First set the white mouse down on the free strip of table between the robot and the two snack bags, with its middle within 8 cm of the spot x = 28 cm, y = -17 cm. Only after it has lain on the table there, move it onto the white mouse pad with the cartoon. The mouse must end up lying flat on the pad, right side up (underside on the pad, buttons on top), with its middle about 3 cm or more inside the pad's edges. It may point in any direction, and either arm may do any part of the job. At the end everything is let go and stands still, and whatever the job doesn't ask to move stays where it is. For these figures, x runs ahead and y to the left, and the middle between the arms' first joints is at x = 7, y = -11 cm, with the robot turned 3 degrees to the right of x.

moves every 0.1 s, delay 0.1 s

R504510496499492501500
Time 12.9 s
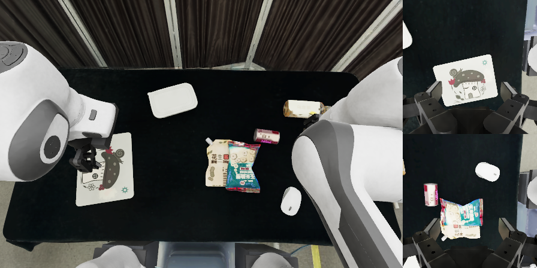C568 R567633286499600499492499400085e560549168 L440635290499600496493496400085e436548175

R509520491499485502500
R514532486498478504500
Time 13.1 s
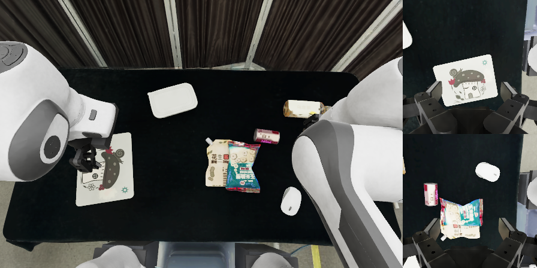C568 R568633286499600498495498400085e561549168 L440635290499600496493496400085e436548175

R517542482498475504500
R518547480498474504500
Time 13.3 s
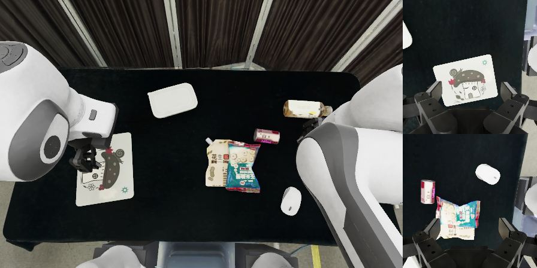C568 R570637284497600497505497400085e561549168 L440635290499600496493496400085e436548175

R516548480498473504500
R515547481498472504500
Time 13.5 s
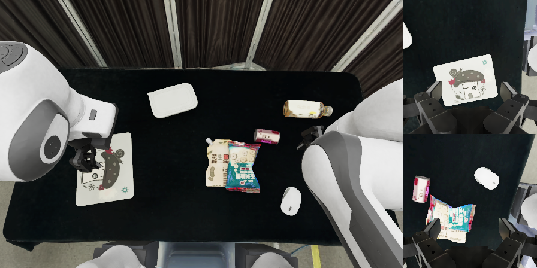C568 R573643281495600496517497401085e563549168 L440635290499600496493496400085e436548175

R514547481498472504500
R514547482498472504500
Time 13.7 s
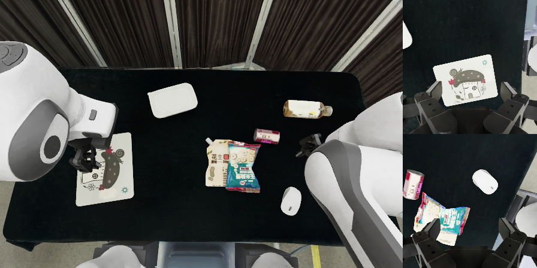C568 R575649278493600494530496405085e565549169 L440635290499600496493496400085e436548175

R513547482498472504500
R513548482498472504500
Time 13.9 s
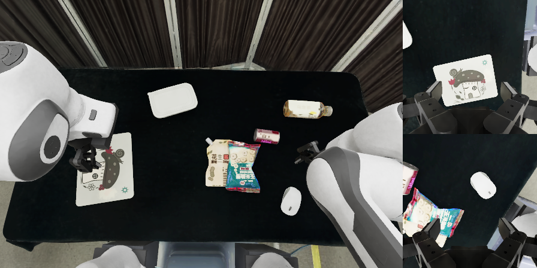C568 R578655276492599492542496409085e566548170 L440635290499600496493496400085e436548175

R512548482498472504500
R512549482498472504500
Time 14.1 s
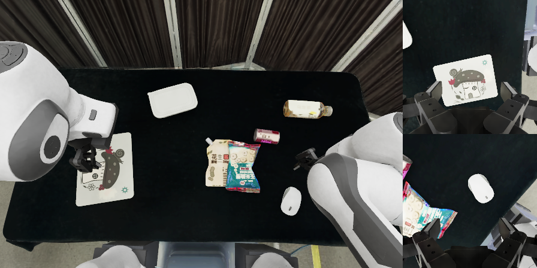C568 R580661273491599490553497416085e568547172 L440635290499600496493496400085e436548175

R511549483498472504500
R511550484498472504500
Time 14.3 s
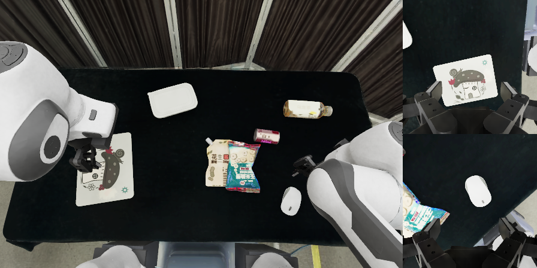C568 R582667271490599489564497423085e569546175 L440635290499600496493496400085e436548175

R510549485497472503500
R507538489497479502500
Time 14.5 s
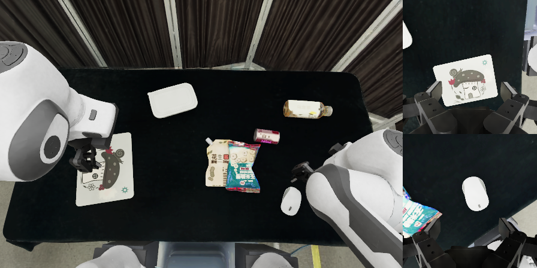C568 R584673269490599487574499432085e571545179 L440635290499600496493496400085e436548175

R505534490497481502500
R505531492498483502500
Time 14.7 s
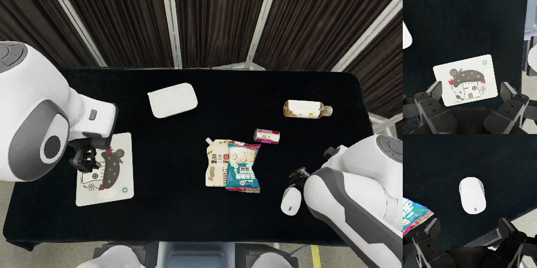C568 R585678267490598485580499440085e572543184 L440635290499600496493496400085e436548175

R505529493498484502500
R504527492498486501500
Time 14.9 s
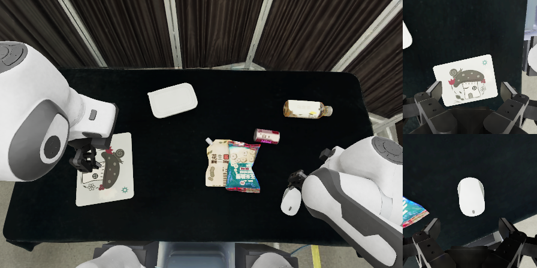C568 R585682266490598484584500446085e573542189 L440635290499600496493496400085e436548175

R503521494498490500500
R502518495499493500500
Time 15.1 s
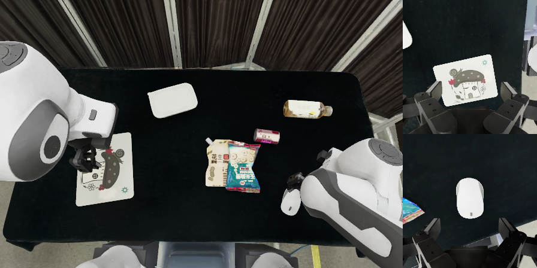C568 R586685266490598483587500451085e573542193 L440635290499600496493496400085e436548175

R501516495499495500500
R501516495500496500500
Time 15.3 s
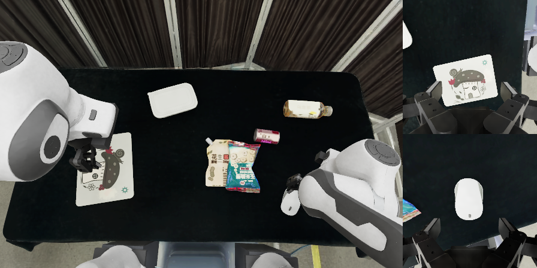C568 R586687265490598482588500453085e573541195 L440635290499600496493496400085e436548175

R501516495
R500516495
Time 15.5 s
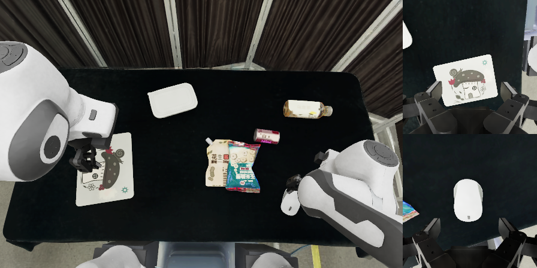C568 R587688265491598482589500454085e574541197 L440635290499600496493496400085e436548175

R500516495
R499514495
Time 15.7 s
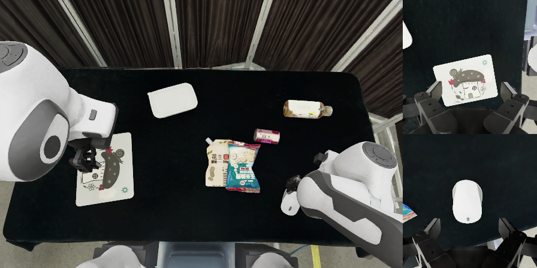C568 R587689265491598482589500454085e574541199 L440635290499600496493496400085e436548175

R499511496
R498508496
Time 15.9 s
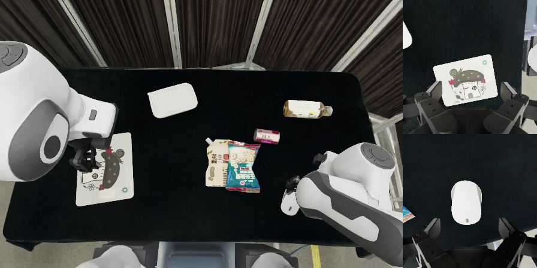C568 R587691265491598482589500455085e574541201 L440635290499600496493496400085e436548175

R498506497
R497505497
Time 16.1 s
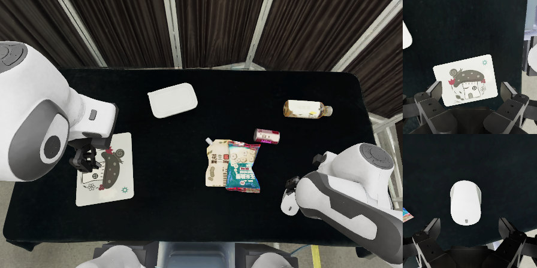C568 R588691265491598482589499455085e574541202 L440635290499600496493496400085e436548175

R497505497
R498505497
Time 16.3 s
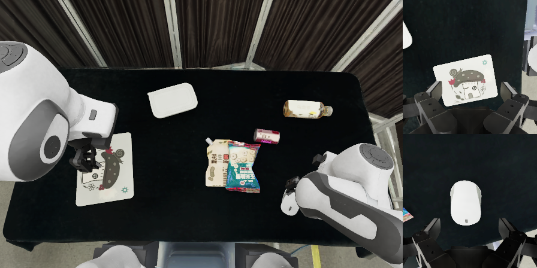C568 R587691264491598482589500455085e574541202 L440635290499600496493496400085e436548175

R498504497
R499502498
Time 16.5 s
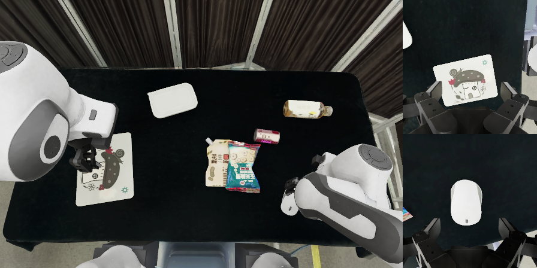C568 R587692264491598482590500456085e574541203 L440635290499600496493496400085e436548175

hold
hold
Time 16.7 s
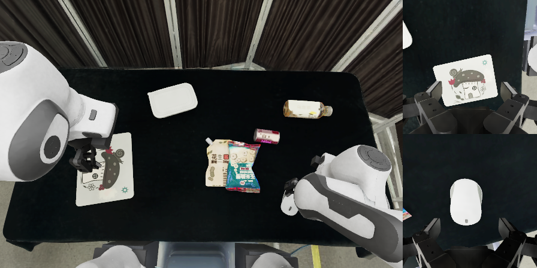C568 R587693264491598481590500456085e574541203 L440635290499600496493496400085e436548175

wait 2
R498508503
R497517504
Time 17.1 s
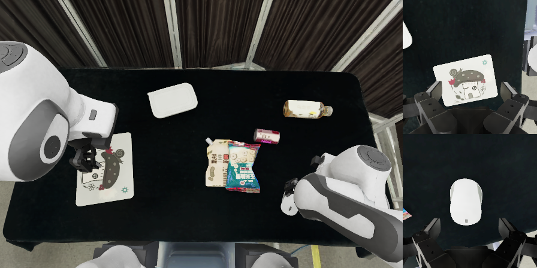C568 R587693264491598482590500456085e574541203 L440635290499600496493496400085e436548175

R496525504
R498528502
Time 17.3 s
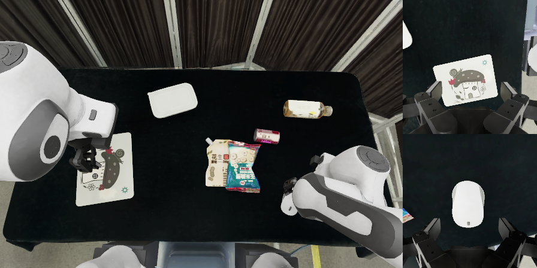C568 R586694265490598483590501456085e574541206 L440635290499600496493496400085e436548175

R500527500497499499500
R503519500497499498500
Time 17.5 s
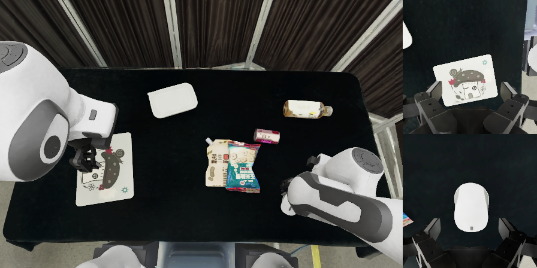C568 R585698265490598484590502456085e573541212 L440635290499600496493496400085e436548175

R504516501
R505512503
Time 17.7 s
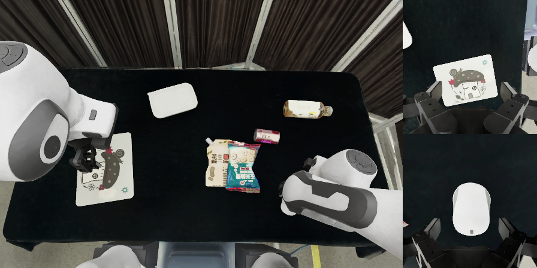C568 R585701264490598482590501456085e572542218 L440635290499600496493496400085e436548175

R504511504
R503511504
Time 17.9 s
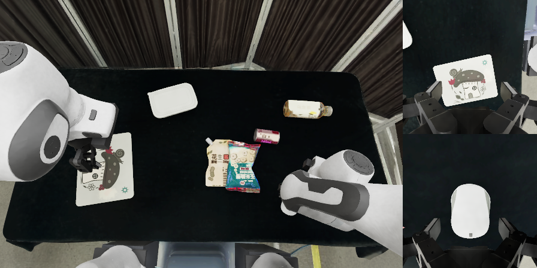C568 R585703264491598482590501456085e571542221 L440635290499600496493496400085e436548175

R503509504
R502509504
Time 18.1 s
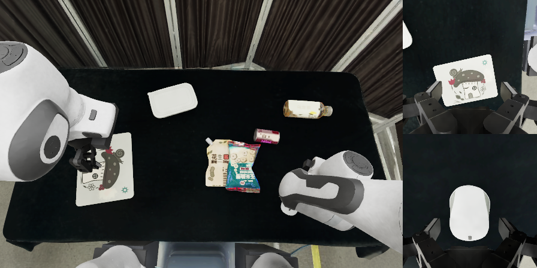C568 R585704264491598482590501456085e570543224 L440635290499600496493496400085e436548175

R501510505
R500508505
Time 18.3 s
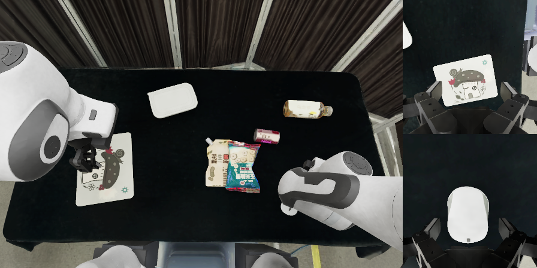C568 R586705264491598482590501456085e569543226 L440635290499600496493496400085e436548175

R499506505
R499504505
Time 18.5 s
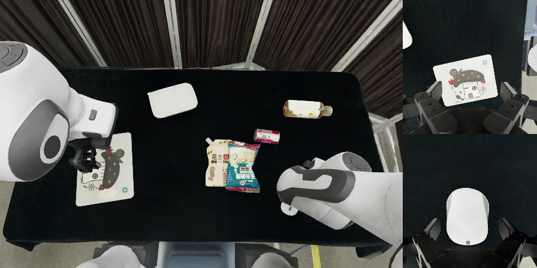C568 R586706264491598482590500456085e568543228 L440635290499600496493496400085e436548175

R498503505
R498502505
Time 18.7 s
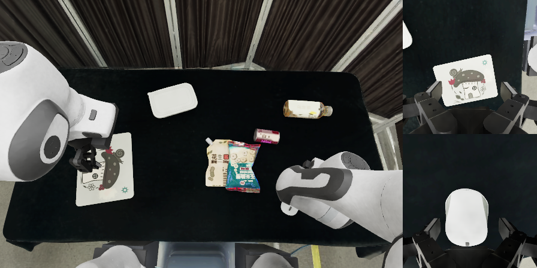C568 R586706264491598482590500456085e568544229 L440635290499600496493496400085e436548175

R498501505
R498501504
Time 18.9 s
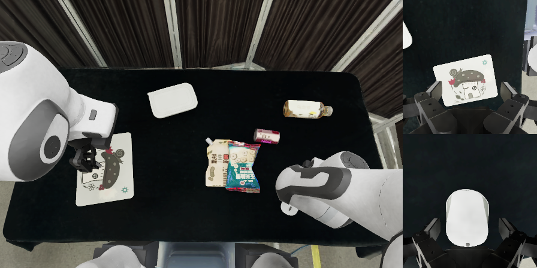C568 R586706264491598482590500456085e568544229 L440635290499600496493496400085e436548175

R499501503
hold
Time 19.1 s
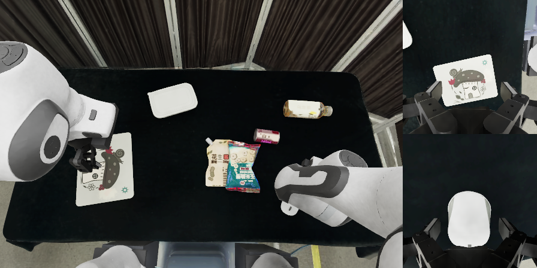C568 R586707265492598482590500457085e567544230 L440635290499600496493496400085e436548175

hold
hold
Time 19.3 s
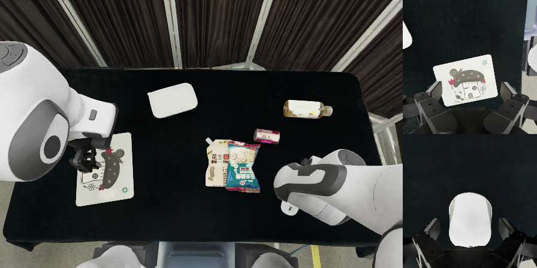C568 R586707265492598481590499457085e567544231 L440635290499600496493496400085e436548175

hold
hold
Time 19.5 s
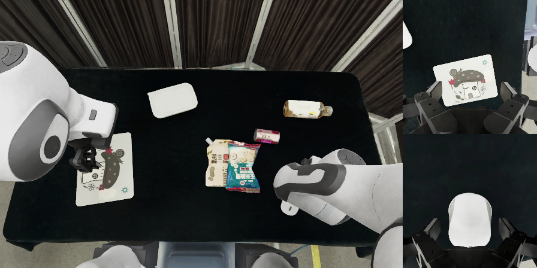C568 R586707265492598481590499457085e567544231 L440635290499600496493496400085e436548175

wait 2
R500499499500501501460
R500499499500500501460
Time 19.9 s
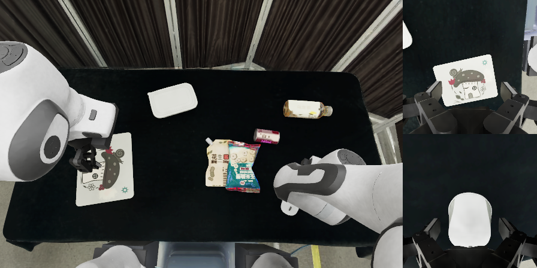C568 R586707265492598481590499456082e567544231 L440635290499600496493496400085e436548175

R500499500500500501460
R500499500500500501460
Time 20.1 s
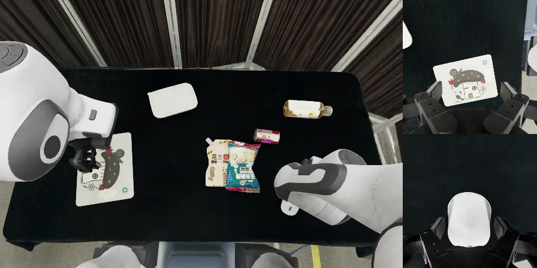C568 R586707265491598481590499456068e567544231 L440635290499600496493496400085e436548175

R499499501501500500460
R500500500501500500460
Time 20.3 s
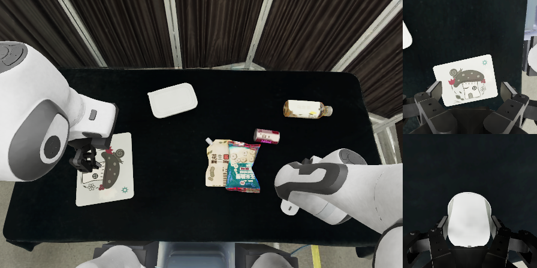C568 R586707265491598481590500456058e567544231 L440635290499600496493496400085e436548175

R499500500501500500460
R499500500501500500460
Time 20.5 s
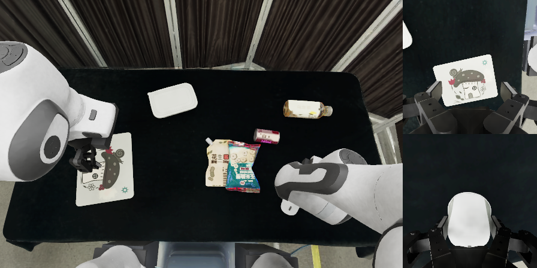C568 R586707265491598481590500456058e567544231 L440635290499600496493496400085e436548175

hold
hold
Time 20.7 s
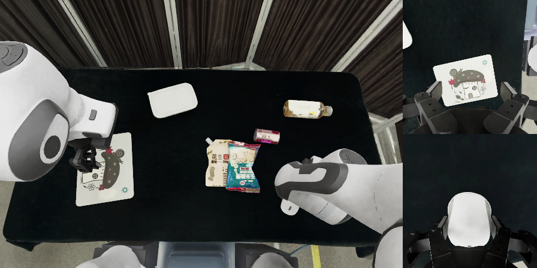C568 R586707265491598481590500456058e567544231 L440635290499600496493496400085e436548175

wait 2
R500488499
R500476499
